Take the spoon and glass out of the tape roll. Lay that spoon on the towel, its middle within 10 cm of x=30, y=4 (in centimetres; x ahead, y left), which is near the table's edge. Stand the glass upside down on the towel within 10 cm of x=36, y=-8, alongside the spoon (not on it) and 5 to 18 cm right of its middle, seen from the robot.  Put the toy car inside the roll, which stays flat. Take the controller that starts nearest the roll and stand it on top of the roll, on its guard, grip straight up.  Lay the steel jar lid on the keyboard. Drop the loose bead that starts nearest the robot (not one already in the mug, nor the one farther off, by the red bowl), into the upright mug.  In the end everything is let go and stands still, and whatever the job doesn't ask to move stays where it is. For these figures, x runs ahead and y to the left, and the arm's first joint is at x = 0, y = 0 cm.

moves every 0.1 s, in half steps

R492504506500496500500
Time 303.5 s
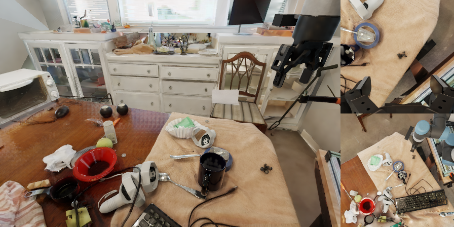C531 R581542357499600504595500531085

R468518520500482500500
R431540539499462499500
R386570558499436499500
R341606568498414496500
R302646569498394496500
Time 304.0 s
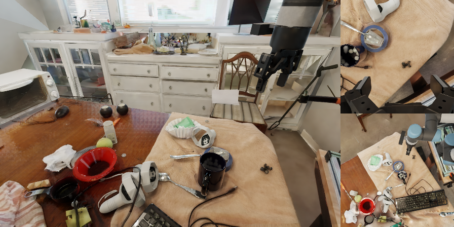C531 R569549364499600503586500552085

R338624551498414496500
R320654538497404497500
R312682519497398497500
R350652511497418497500
R341678494497410497500
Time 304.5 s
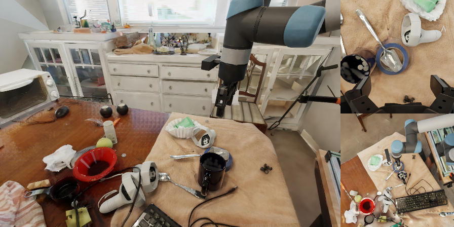C531 R544570370499600502554499584085

R345694479497408497500
R350706464497408497500
R386664467499428499500
R407648462499438499500
R432612467499454499500
